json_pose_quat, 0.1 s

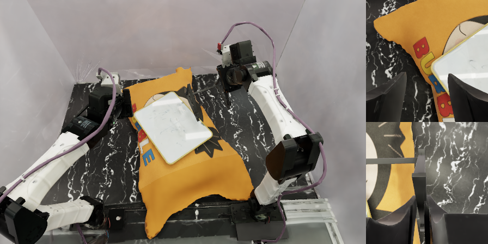R 413 -206 275, 67 21 -71, 33 -94 3, 10. L 351 187 271, 91 -4 -41, -3 -100 2, 51. Camera -166 -36 882, 57 0 -82, -4 -100 -3
{"right": {"position": [0.413, -0.206, 0.275], "rotation": [0.049, -0.911, -0.159, -0.377], "gripper": 0.010}, "left": {"position": [0.351, 0.187, 0.271], "rotation": [0.017, 0.839, -0.009, 0.543], "gripper": 0.051}}

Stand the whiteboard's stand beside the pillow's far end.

{"right": {"position": [0.415, -0.179, 0.297], "rotation": [0.025, -0.898, -0.102, -0.427], "gripper": 0.000}, "left": {"position": [0.349, 0.168, 0.282], "rotation": [0.009, 0.847, 0.004, 0.532]}}
